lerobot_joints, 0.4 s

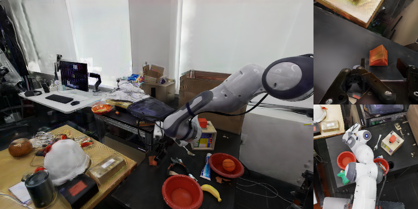R joints -4 81 16 -67 26 167 104, 774 123 57, 37 37 -85, 72 -70 1, 67. Camera 249 563 653, 70 -60 -38, -65 -76 0
{"j1.pos": -4.3, "j2.pos": 80.6, "j3.pos": 16.4, "j4.pos": -67.1, "j5.pos": 25.7, "j6.pos": 166.9, "j7.pos": 104.1, "grip.pos": 77}

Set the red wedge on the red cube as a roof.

{"j1.pos": -1.7, "j2.pos": 85.8, "j3.pos": 14.4, "j4.pos": -58.3, "j5.pos": 25.4, "j6.pos": 164.1, "j7.pos": 107.2, "grip.pos": 77}
